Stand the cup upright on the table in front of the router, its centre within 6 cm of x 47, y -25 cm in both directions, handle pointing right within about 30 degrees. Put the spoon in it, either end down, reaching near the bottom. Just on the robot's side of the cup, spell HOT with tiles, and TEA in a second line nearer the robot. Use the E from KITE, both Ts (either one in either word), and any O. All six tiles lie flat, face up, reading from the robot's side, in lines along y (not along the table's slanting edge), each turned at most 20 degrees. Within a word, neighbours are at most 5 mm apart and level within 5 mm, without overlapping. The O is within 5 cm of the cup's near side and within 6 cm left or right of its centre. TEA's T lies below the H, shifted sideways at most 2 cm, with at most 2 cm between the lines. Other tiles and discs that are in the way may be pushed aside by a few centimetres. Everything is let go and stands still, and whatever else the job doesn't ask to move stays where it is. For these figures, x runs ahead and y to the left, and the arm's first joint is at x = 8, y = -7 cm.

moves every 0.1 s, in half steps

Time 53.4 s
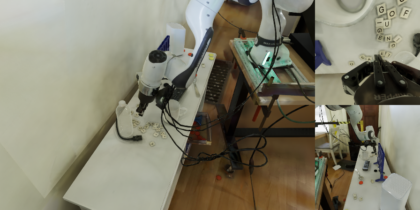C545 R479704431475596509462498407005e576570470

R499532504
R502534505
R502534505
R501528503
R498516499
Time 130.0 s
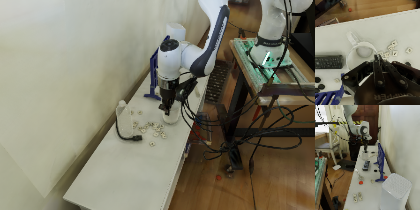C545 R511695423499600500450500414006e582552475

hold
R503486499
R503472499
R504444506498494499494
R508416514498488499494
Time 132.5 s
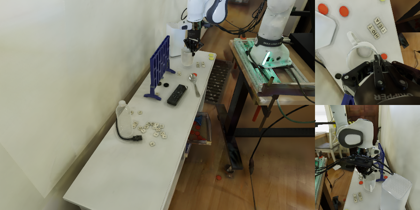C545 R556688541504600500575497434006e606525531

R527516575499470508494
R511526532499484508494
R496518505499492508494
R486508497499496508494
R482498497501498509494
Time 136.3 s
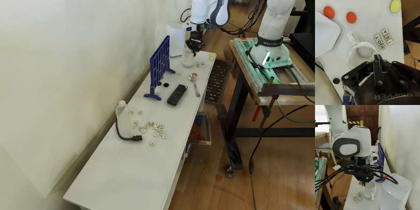C545 R559695547500600500582500442006e602529536

R496508500
hold
hold
hold
hold
R503500499501500498526
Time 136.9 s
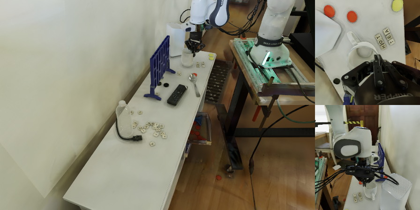C545 R558695548500600500582501442006e601530536

R503500499501500498526
R503500499500500500525
R504500501500500500516
R504500501500500500507
hold
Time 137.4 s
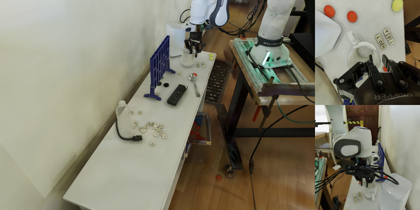C545 R558695548500600500582501442032e601529536

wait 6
R503482499
R503466499
R504426491501498498500
R508390486504496495500
R516394435510490491500
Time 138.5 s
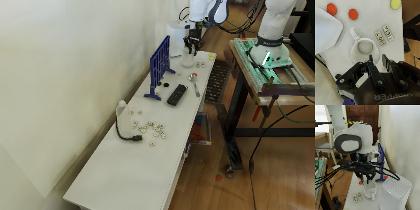C545 R556689545500600500582500442032e605526534

R527414388515484489500
R527456345523478485500
R517492325530472482500
R506530331550456476500
R494558346566444474500
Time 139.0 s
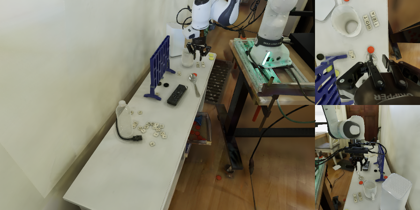C545 R560684517508598519592500460032e607522516

R477580357579434477500
R463598355584430483500
R459604365579436489500
R461606376570444495500
R470596420546466496500
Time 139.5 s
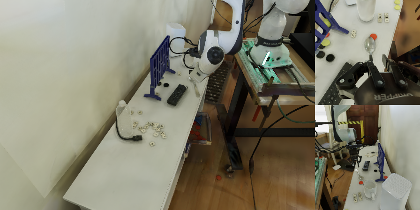C545 R558697492497576564600502503032e587537492

R477582459527484497500
R479554492511498498500
R479526511507502498500
R481506512
R487498506
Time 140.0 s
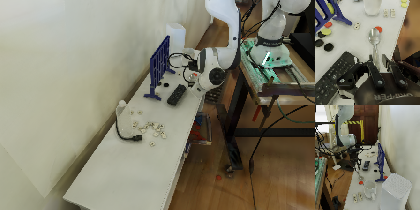C545 R556706489494571570600501508032e580549483

R494496500
hold
hold
hold
R505502498
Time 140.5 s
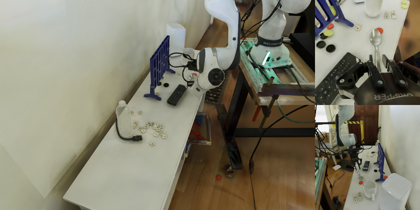C545 R555705489493570571600502507032e580549484

R504502500
R504502500
hold
hold
hold
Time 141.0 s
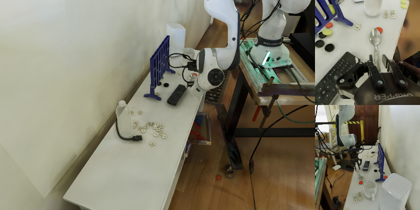C545 R555706489494570571600501508032e579550484

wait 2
R505502504
R507506509
R507514509
R505518508
R503522508
R498522506
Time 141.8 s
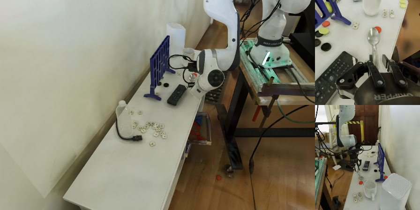C545 R557707489496570571600499507032e578551484

R494522504
R492522503
R492518503
R492516503
R492512505
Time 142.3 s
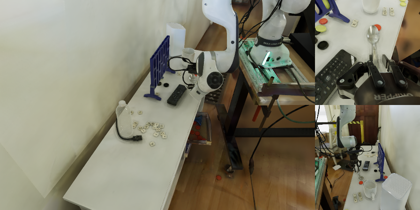C545 R557710489497570571600498507032e577553484

R492510505498498506500
R490508505498498506500
R490508505498498506500
R490508503498498506500
R492508503498498506500
R493508502498498506500
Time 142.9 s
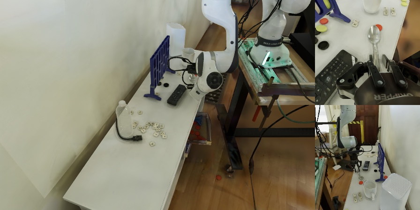C545 R556710490496570571600498507032e577554484

R497506501
hold
hold
R503498497
R503496497
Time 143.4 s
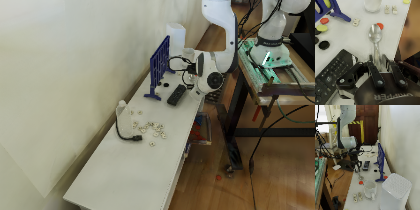C545 R556711490494571570600500508032e577554483

hold
R501496503
R500496504
R500496504
R501496503
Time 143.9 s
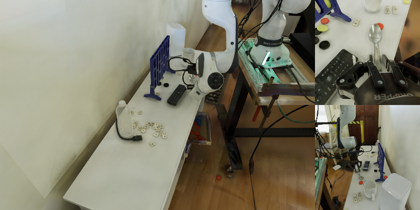C545 R556711490494571571600501508032e577554483

hold
hold
R502498501498500499468
R502496501498500499468
R500496500498500499471
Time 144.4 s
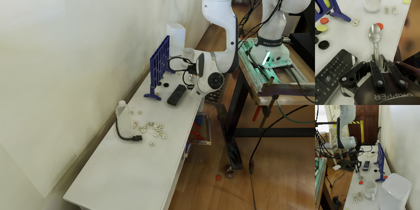C545 R556711490494571570600500508016e577554483

R500496500500500500481
R500496500500500500488
R500498500500500500488
R500498500500500500488
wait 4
R500486500
R500470500
R491428507485510499490
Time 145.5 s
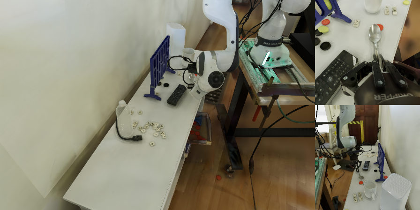C545 R556710490494571570600501508012e579551485

R484390513471520498490
R471352525451534499490
R460324538438542500490
R458314561430546505490
R465314576429548512490
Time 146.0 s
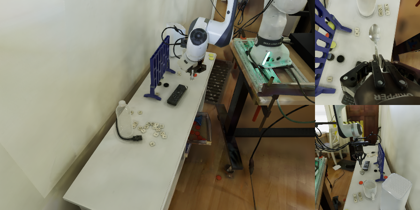C545 R548686494508590542598500481012e594530502

R478336603431544519490
R490358618436540523490
R500390637441536527490
R504412647444534530490
R503428655447534533490
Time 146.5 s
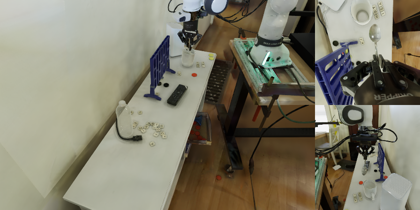C545 R545664518501600499588499453012e622514512

R498436658445534537490
R495456643452528535490
R492476628458522533490
R493500581467510524490
R486514544477500517490
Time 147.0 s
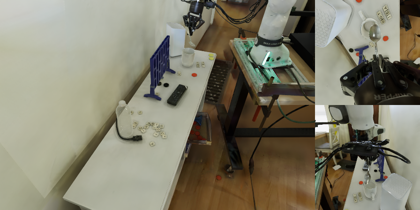C545 R548658545479595477577501436012e630513515

R474516512484494509490
R470512495490492505490
R469508491490494503490
R469502492492494503490
R471500491492494503490
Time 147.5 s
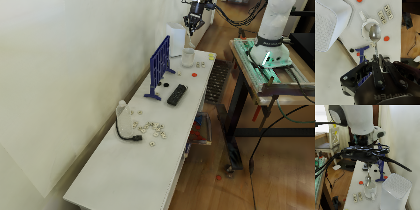C545 R548660546477594474577501436012e628513517

R471500491492494503490
R474500495495496502490
R482502497
R490504498
R497504497
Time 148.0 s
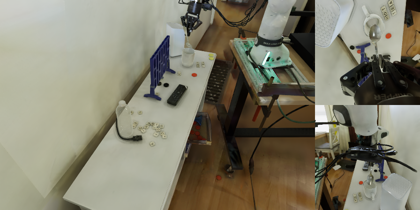C545 R545660545476593471578500438012e625514519

hold
R503498499
R504496500
R504496501
R504496501
R504496501
R504496501
R503496499
R503496499
R503496499
R504498500
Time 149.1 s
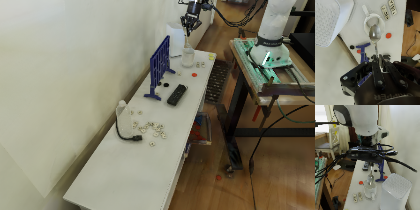C545 R544660545476593471578500438012e625514519

R504500500
R505500498
R505502498
hold
hold
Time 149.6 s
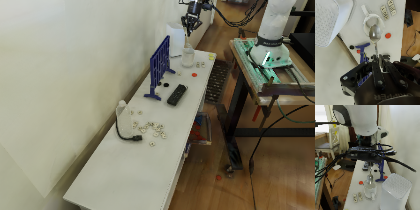C545 R545660545476593471578500438012e625514519

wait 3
R499514502
R499528502
R499564502
R499598504
R499618504
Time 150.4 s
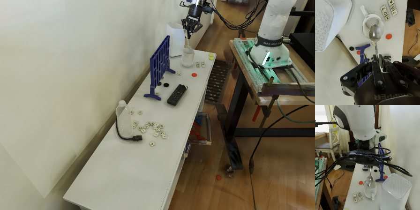C545 R546665545475592471577501437012e621516520

R496628505
R487608506
R478586507
R476564508
R476548508
